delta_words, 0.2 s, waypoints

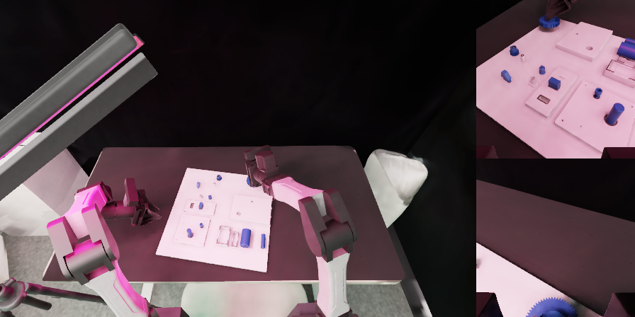R 58 827 599, -28 59 75, 94 0 35, 29. L -296 806 428, 81 48 35, 40 0 -92, 28. Camera 882, -1 76 65, 100 1 0

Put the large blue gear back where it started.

R right 4 down 16 tipnear 1 cw 1 tipright 1 close 29 L right 0 tipaway 0 open 1
